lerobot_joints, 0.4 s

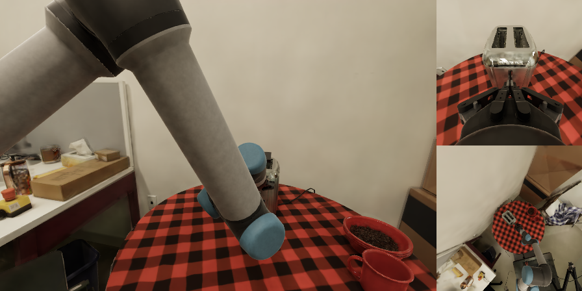R joints -203 -40 102 -190 -54 -37, 762 -20 140, 69 34 -64, 44 -90 0, 2. Camera 217 -354 457, 70 68 -24, 70 -72 0
{"j1.pos": -202.8, "j2.pos": -39.6, "j3.pos": 102.2, "j4.pos": -190.5, "j5.pos": -54.4, "j6.pos": -36.5, "grip.pos": 2}

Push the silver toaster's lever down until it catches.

{"j1.pos": -202.8, "j2.pos": -37.2, "j3.pos": 101.5, "j4.pos": -192.2, "j5.pos": -54.5, "j6.pos": -36.5, "grip.pos": 0}
